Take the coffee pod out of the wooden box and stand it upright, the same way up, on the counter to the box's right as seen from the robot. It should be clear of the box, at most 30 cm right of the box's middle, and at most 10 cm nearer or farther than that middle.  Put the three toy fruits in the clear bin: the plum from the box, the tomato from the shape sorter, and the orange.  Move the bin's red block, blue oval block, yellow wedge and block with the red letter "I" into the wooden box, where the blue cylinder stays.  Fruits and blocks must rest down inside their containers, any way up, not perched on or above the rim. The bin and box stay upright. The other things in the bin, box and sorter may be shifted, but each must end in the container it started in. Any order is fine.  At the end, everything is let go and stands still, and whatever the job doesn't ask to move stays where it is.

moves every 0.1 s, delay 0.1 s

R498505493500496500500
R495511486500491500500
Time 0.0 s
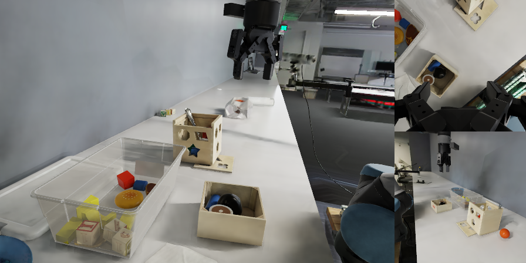C517 R535514404500600502585499552085

R492528474501478501473
R489543464501465501473
R488553460501454501473
R487559458501447501490
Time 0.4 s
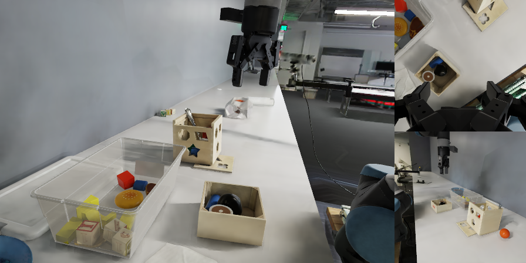C517 R533519399499600502576499565079

R488560459501442502486
R489559461501440502500
R490558463501439502500
R490557465502439502500
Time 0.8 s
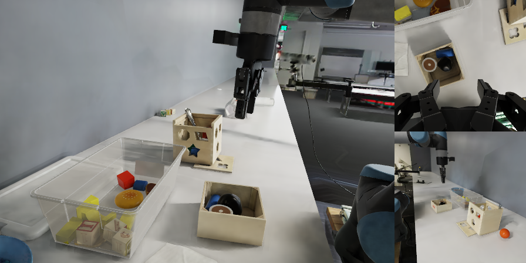C517 R530533389496600502539499592058

R491557466502439502500
R491557467502439502500
R491560467502438501500
R490563466502438501500
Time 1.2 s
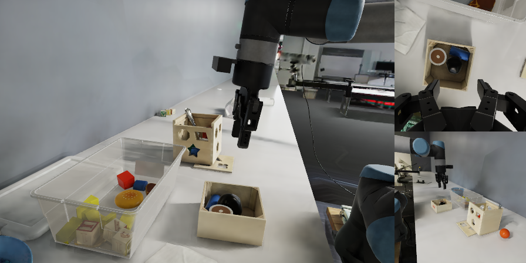C517 R527546382493600501490498599058

R490567466501442501500
R490570467501446501500
R493562473501457501500
R495554479500467501500
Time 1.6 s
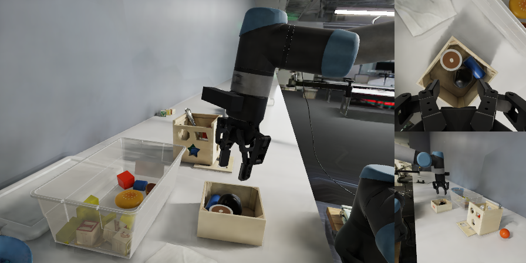C517 R524561374492600499444496583058

R498538486500479500500
R499525492500488500500
R501515495500494499500
R501509497500497499500
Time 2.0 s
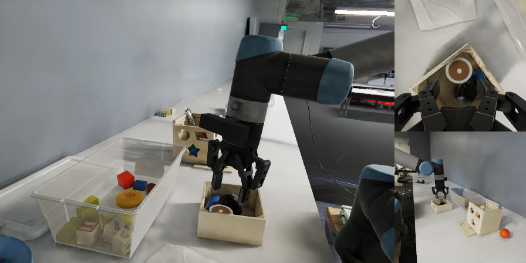C517 R523571370491600498428495569058

R502506498
R502504499
R502503499
R502502499
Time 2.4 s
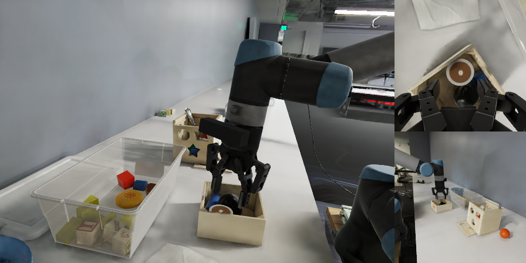C517 R523572370492600498427495568058

hold
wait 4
R498503501503494504500
R497507502506488509500
R495518504508484511500
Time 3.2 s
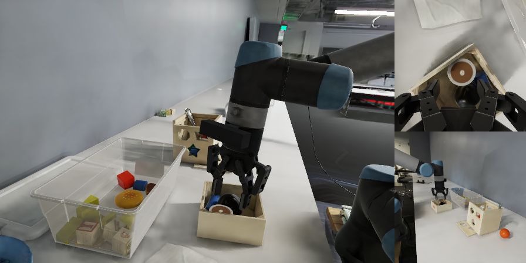C517 R523573370492600498426495567058

R494528505509482513500
R495531506507486510500
R495532506505490507500
R497527505503494504500
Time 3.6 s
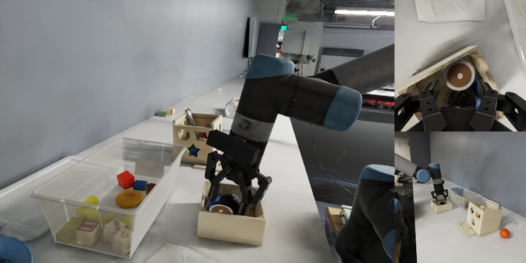C517 R522579371482598503419484556058

R498522504502497502500
R498516503
R498511502
R498507500
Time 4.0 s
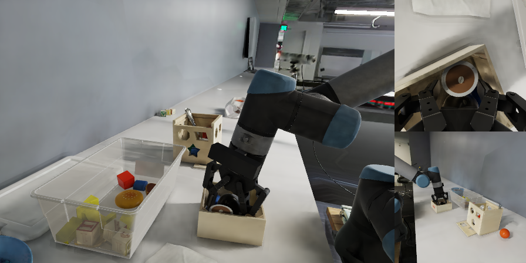C517 R521584372479598504417480552058

R497505498
R498503497
R498502497
R499501498
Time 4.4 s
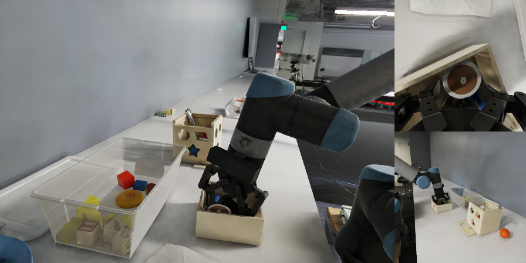C517 R521585371479598505417480552058

hold
hold
hold
hold
R499500500500500500460
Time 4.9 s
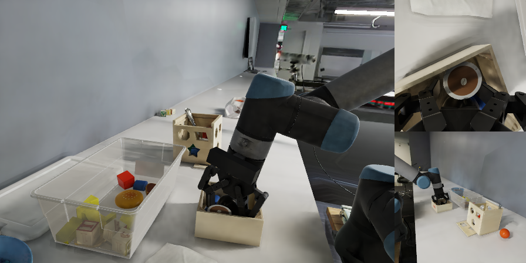C517 R521586371480598505417480552058

R499499500500500500460
R499499500500500500460
hold
R500490500500500500460
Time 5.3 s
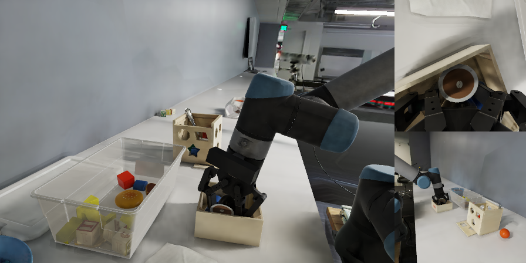C517 R520585371480598505417480552045

R501482500500500500460
R500459501500500500460
R500438502
R496428519
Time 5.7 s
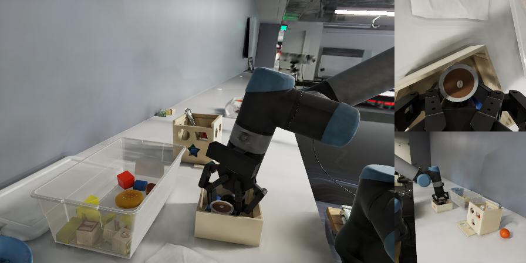C517 R520581371480598505417480552044

R494425537
R499441561
R505459580
R518486589
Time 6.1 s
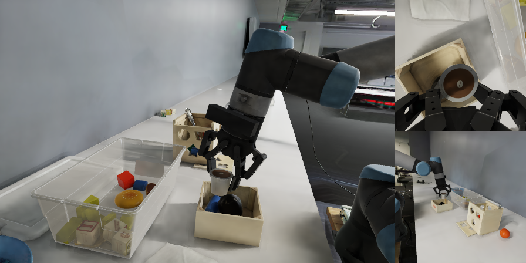C517 R519565379480598505417480552044

R528507593
R533529582
R536545570
R528548550
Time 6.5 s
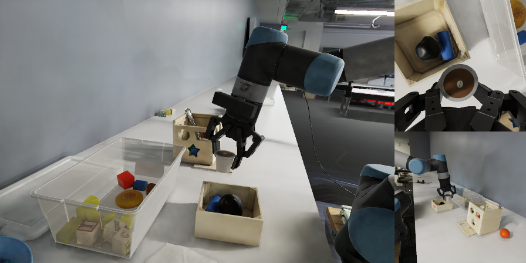C517 R524565400480598505417480552044

R519547533
R512534519
R506523510
R504513505
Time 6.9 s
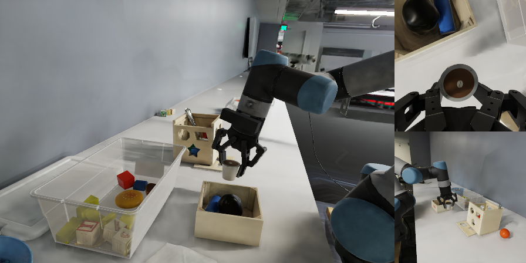C517 R529575410479598505417480552044

R502507502
R502504500
R501503500
R501502500
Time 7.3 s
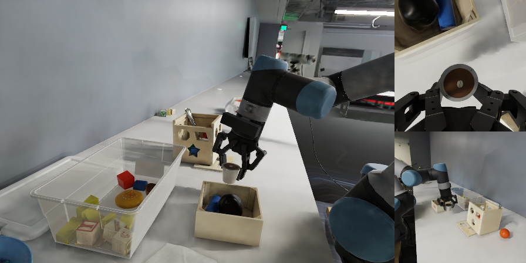C517 R530577410479598505417480552044

hold
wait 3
R499508500
R497516499
R496521500
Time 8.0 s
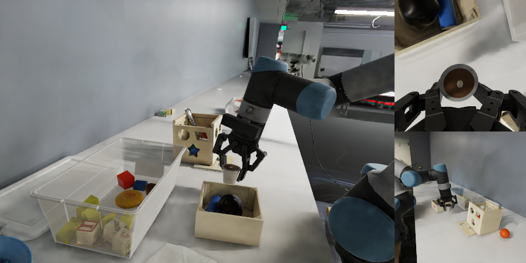C517 R530578411479598505417480552044

R496524501
R496521501
R497517501
R498513501
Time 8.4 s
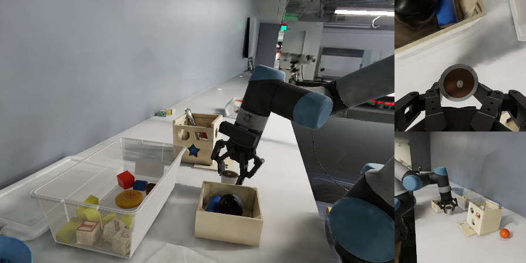C517 R529583411479598504417480552044

R498509500
R499506500
R499503500
R500502500500500500518
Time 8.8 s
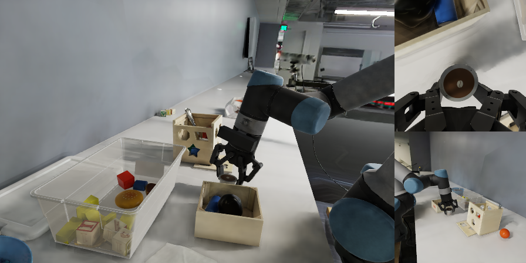C517 R529586411479598504417480552044

R500501500500500500518
R500501500500500500518
R500501500500500500518
R500500500500500500516
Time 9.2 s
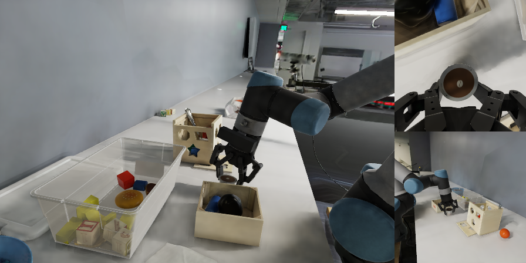C517 R529586411479598504417480552054

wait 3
R501490497500502500500
R503480494501504500500
R503462476502512500500
R502447460504520500500
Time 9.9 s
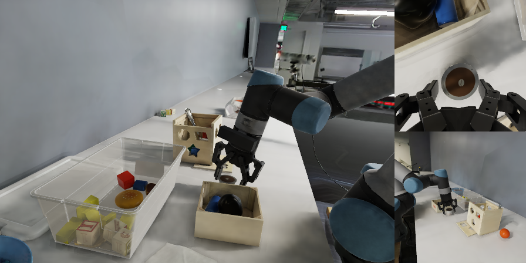C517 R529585410480598505418480553062

R498444437505530500500
R495445420507537500500
R491456410507538500500
R489467406507536500500
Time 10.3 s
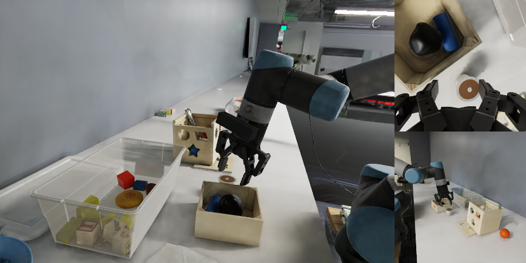C517 R529573397483598512431479569062

R489480419506529500500
R490491433505521501500
R493497455503513501500
R495499472502507501500
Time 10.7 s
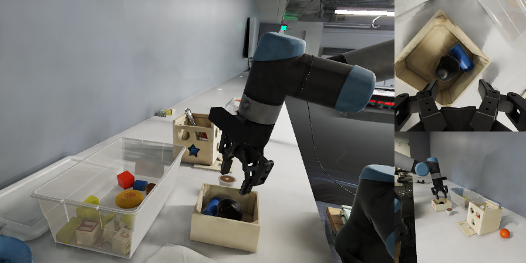C517 R526568378487597521450476583062

R497499485501504500500
R498499493
R498499497
R499499499
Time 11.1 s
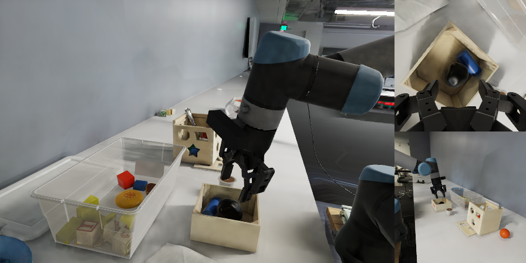C517 R525568373488597523454475585062

hold
hold
hold
hold
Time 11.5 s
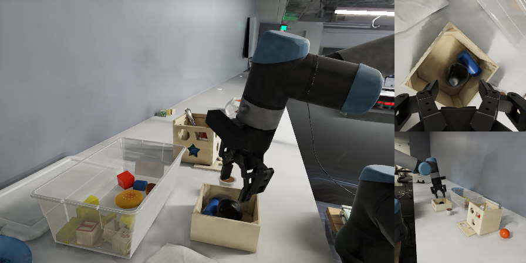C517 R525568372488597523454474585062

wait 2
R500511501500504501500
R500522502500507501500
R500538506500507500500
R500550510500506500500
R500550511500504500500
R500546511
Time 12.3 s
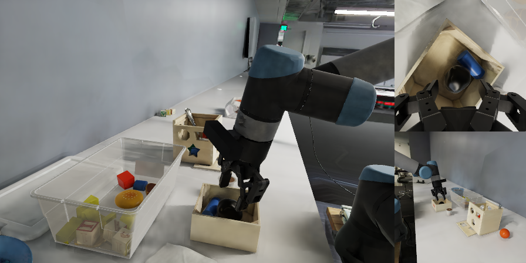C517 R525575373489597523459474587062

R501536509
R501527507
R501519505
R501514503
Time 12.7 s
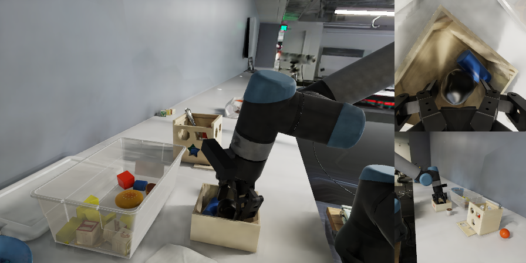C517 R524584376489597524460474588062

R502509502
R502506500
R502505500
R502504499
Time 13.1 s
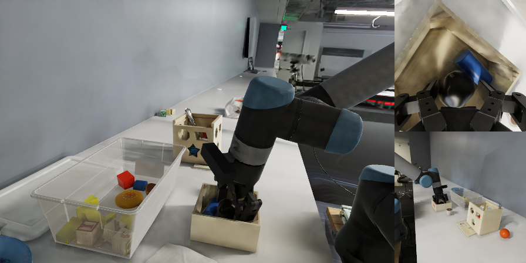C517 R524586377489596524460474588062

R502503499
R502503499
R502502499
hold
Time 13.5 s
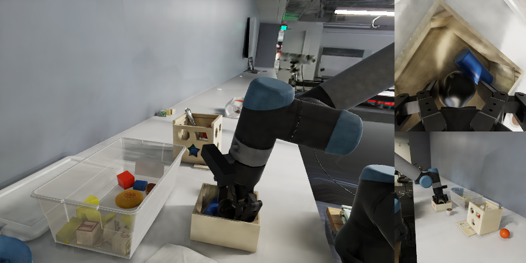C517 R525586377489597524460474588062

hold
hold
hold
hold
R500499500500500500460
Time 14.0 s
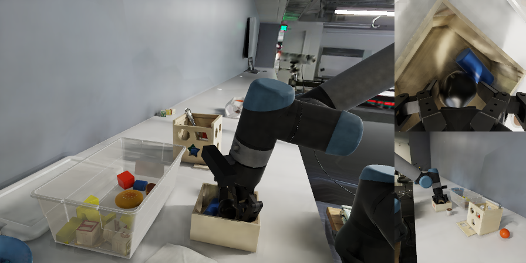C517 R525587376489597523460474588062

R499499500500500500460
R499499500500500500460
hold
R499488500500501500460
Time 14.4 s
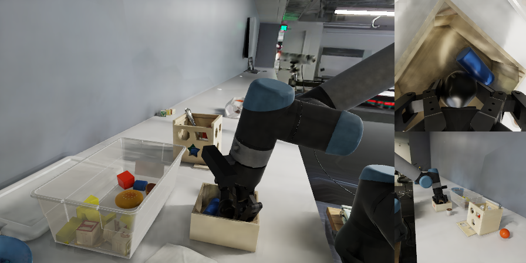C517 R525587376490597523460474588049

R499477500499503500460
R491454500497508500460
R485434501495512500460
R469421502492519500490
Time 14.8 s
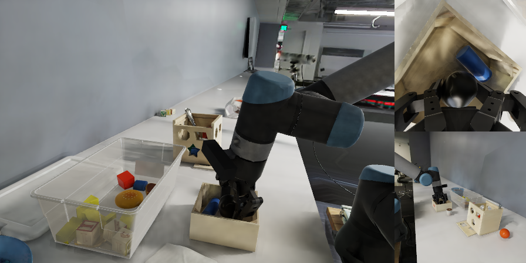C517 R525582376491597523462476589048

R456414503490524500490
R438420505488528499490
R424429506487531499490
R411446507486532499490
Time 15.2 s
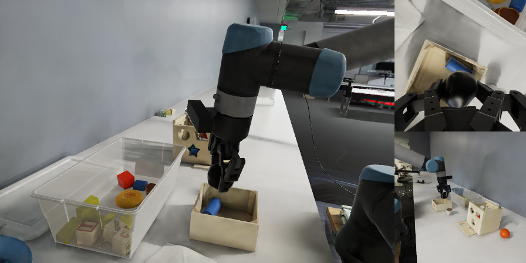C517 R516564377495599516479483596048

R402460508486532499490
R401477509488529499490
R402489509490525499490
R419500508492519499490
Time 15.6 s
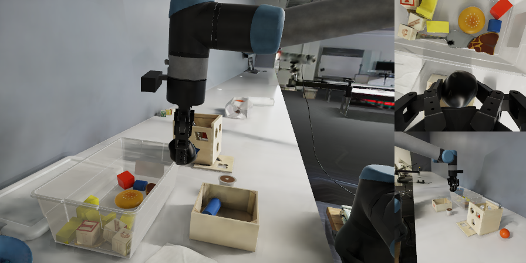C517 R494553378499600506504494600047

R435507507495514500490
R457508505497508500490
R473506504498505500490
R485503503
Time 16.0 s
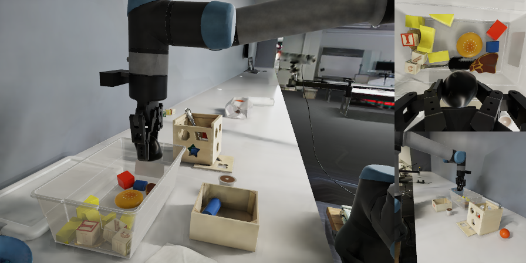C517 R478554380501600501517499599047

R491501502
R495500502
R496499501
R497499501
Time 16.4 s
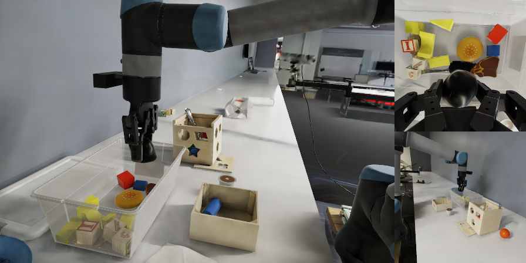C517 R475555380501600500518500598047

R498499501
hold
hold
hold
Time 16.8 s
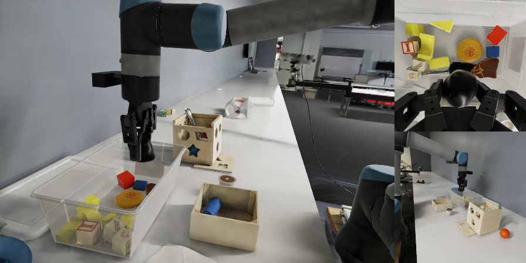C517 R475554380501600500519500598047

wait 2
R504511499501494499490
R506521499502488497490
R510540498503480495490
R513556498504473493490
R511567499503477494490
R509573500503483495490
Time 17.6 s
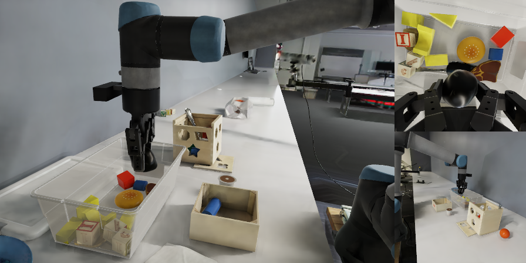C517 R476562380503600502505498600047

R506566500502490497490
R504557500501495498490
R503543500
R502532500
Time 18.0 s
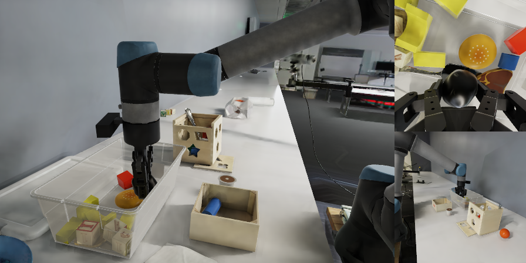C517 R477577381506600504494496600047

R502522500
R502516500
R502510500
R502507500
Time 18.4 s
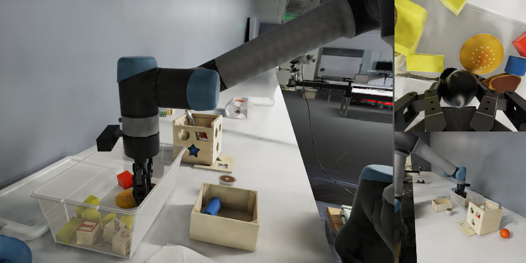C517 R477583381506600504494496600047

R502505500500499500518
R502504500500499500518
R502503500500500500518
R502503500500500499518
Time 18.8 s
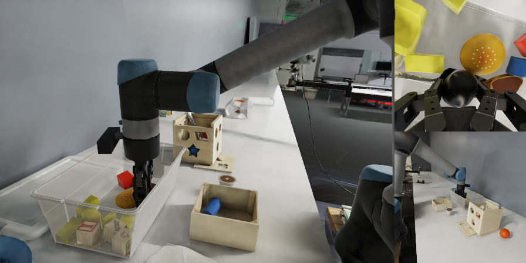C517 R478584381506600504493496600048

R501502500500500499515
hold
hold
hold
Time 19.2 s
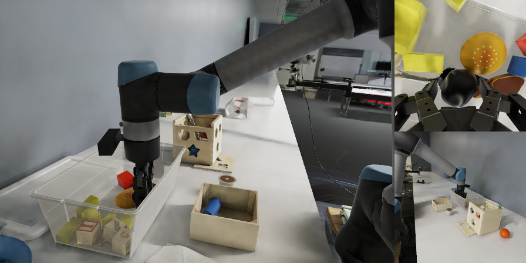C517 R478585381506600504493496600064

hold
R499498500
R499498500
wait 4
R498491499500501501500
R497483499500502502500
R484465498499507505500
